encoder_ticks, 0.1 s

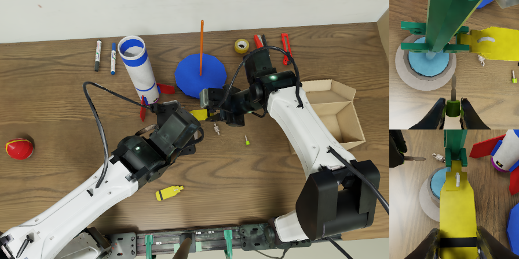R joints 9 96 76 -54 -43 -79, 334 -81 185, 8 71 -70, 99 1 12, 29. L joints -49 83 67 -42 -12 -49, 274 -1 185, 50 -23 -83, 0 -96 26, 10. Camera 54 -25 835, 34 -2 -94, -7 -100 0
2154,3144,2917,1431,1556,1148,29,1489,2998,2813,1574,1910,1491,10

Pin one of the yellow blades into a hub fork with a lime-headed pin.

2157,3146,2914,1433,1556,1152,0,1489,2998,2813,1574,1910,1491,0
